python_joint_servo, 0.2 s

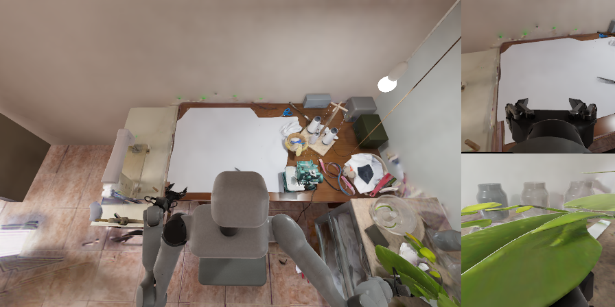R joints 21 -55 -104 77 115 21 5, -202 -946 191, 8 -91 -41, -100 -9 0, 0. L joints 116 -70 -72 -137 -25 34 33, 298 326 201, 79 -24 -57, -27 -96 2, 89. Camera -121 -28 1427, 47 3 -88, 2 -100 -2
right.servo_j([0.373, -0.968, -1.808, 1.343, 2.014, 0.375, 0.081])
right.gripper.move(0.000)
left.servo_j([2.025, -1.216, -1.263, -2.384, -0.429, 0.587, 0.570])
left.gripper.move(0.089)

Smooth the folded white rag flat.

right.servo_j([0.351, -0.972, -1.779, 1.385, 2.045, 0.383, 0.189])
